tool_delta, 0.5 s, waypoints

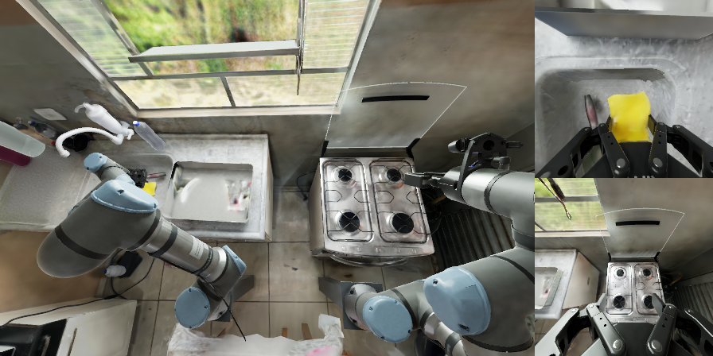R 369 550 211, 1 87 49, 100 1 -4, 87. L -694 962 343, 0 100 -1, -2 -1 -100, 68. Camera 1083, -8 93 37, 100 8 0

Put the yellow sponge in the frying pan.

L486502522500500501460
